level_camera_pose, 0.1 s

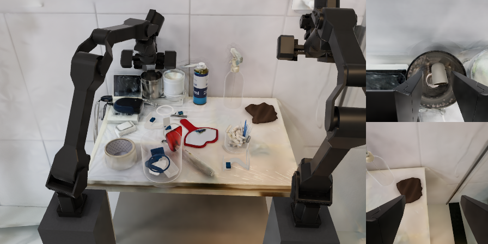R 345 449 913, 9 70 71, 99 0 -12, 61. L -116 607 1145, 2 83 55, 100 1 -4, 30. Camera 741, 0 59 81, 100 0 0
R586612478509570571599500488061 L471652536502583555600501496030

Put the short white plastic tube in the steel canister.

L471650536502583556600500496031
